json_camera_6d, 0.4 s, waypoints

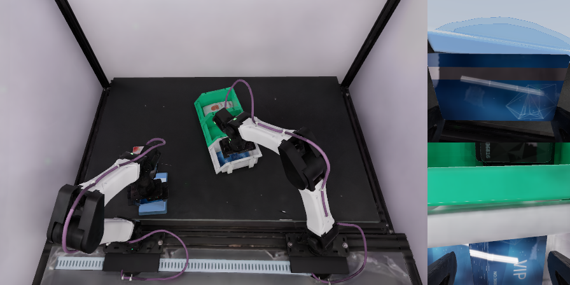R 94 30 1056, 9 31 94, 96 -28 0, 72. L -224 210 968, 2 61 79, 98 -15 9, 85. Camera 970, -2 -51 -86
{"right": {"position": [0.094, 0.030, 1.056], "rotation": [-0.270, -0.906, 0.327, 0.959, -0.285, 0.001], "gripper": 0.072}, "left": {"position": [-0.224, 0.210, 0.968], "rotation": [-0.177, -0.775, 0.607, 0.984, -0.153, 0.092], "gripper": 0.085}}

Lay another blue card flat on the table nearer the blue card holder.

{"right": {"position": [0.100, 0.035, 1.060], "rotation": [-0.265, -0.906, 0.331, 0.958, -0.286, -0.016], "gripper": 0.072}, "left": {"position": [-0.223, 0.209, 0.969], "rotation": [-0.178, -0.772, 0.610, 0.984, -0.151, 0.096], "gripper": 0.081}}
